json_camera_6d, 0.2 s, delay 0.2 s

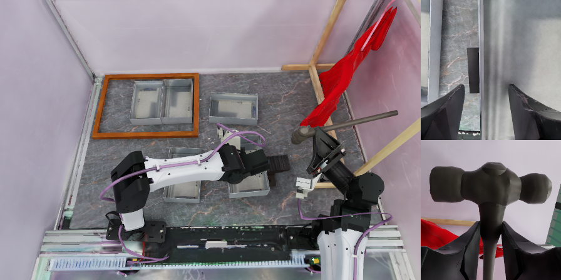R 294 -17 766, -63 -73 28, -16 -23 -96, 26. L 58 100 927, -4 -13 99, 100 -9 3, 52. Camera 998, -2 -48 -88
{"right": {"position": [0.294, -0.017, 0.766], "rotation": [-0.762, 0.646, -0.028, -0.158, -0.228, -0.961], "gripper": 0.026}, "left": {"position": [0.058, 0.100, 0.927], "rotation": [-0.081, -0.987, -0.136, 0.996, -0.086, 0.032], "gripper": 0.052}}

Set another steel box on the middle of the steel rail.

{"right": {"position": [0.293, -0.018, 0.761], "rotation": [-0.755, 0.656, -0.003, -0.164, -0.193, -0.967], "gripper": 0.000}, "left": {"position": [0.053, 0.092, 0.922], "rotation": [-0.075, -0.982, -0.173, 0.996, -0.083, 0.038], "gripper": 0.060}}
